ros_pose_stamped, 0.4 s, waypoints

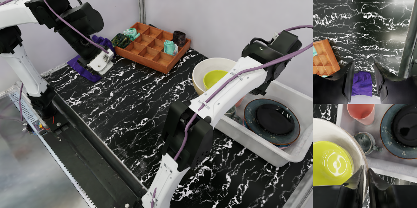R 475 -270 267, 59 33 -74, 27 -94 -20, 6. L 177 73 293, 32 -38 -87, -94 -1 -34, 33. Camera -109 -472 823, 45 48 -76, 73 -68 0
right_pose: {position: {x: 0.4746, y: -0.2701, z: 0.2673}, orientation: {x: -0.928, y: -0.094, z: -0.330, w: 0.144}}
right_gripper: {position: 0.0057}
left_pose: {position: {x: 0.1770, y: 0.0735, z: 0.2928}, orientation: {x: 0.663, y: -0.702, z: 0.259, w: 0.016}}
left_gripper: {position: 0.0327}

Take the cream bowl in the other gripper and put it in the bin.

right_pose: {position: {x: 0.5303, y: -0.3318, z: 0.2951}, orientation: {x: -0.901, y: 0.053, z: -0.412, w: 0.126}}
right_gripper: {position: 0.0000}
left_pose: {position: {x: 0.1595, y: 0.0835, z: 0.2704}, orientation: {x: 0.691, y: -0.695, z: 0.194, w: 0.036}}
left_gripper: {position: 0.0324}
